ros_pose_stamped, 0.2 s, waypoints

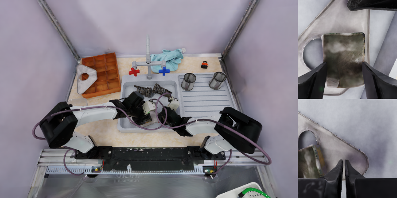R 213 -58 31, 71 37 -61, 2 -86 -50, 5. L 195 39 47, 18 -53 -83, -95 -32 0, 56. Camera -128 -28 855, 49 3 -87, 1 -100 -3
right_pose: {position: {x: 0.2131, y: -0.0583, z: 0.0310}, orientation: {x: -0.892, y: 0.092, z: -0.370, w: 0.244}}
right_gripper: {position: 0.0052}
left_pose: {position: {x: 0.1953, y: 0.0393, z: 0.0466}, orientation: {x: 0.776, y: -0.558, z: 0.238, w: 0.173}}
left_gripper: {position: 0.0564}

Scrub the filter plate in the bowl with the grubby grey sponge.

right_pose: {position: {x: 0.2002, y: -0.0771, z: 0.0115}, orientation: {x: -0.904, y: 0.084, z: -0.357, w: 0.218}}
right_gripper: {position: 0.0062}
left_pose: {position: {x: 0.2302, y: 0.0156, z: 0.0465}, orientation: {x: 0.788, y: -0.541, z: 0.241, w: 0.167}}
left_gripper: {position: 0.0456}
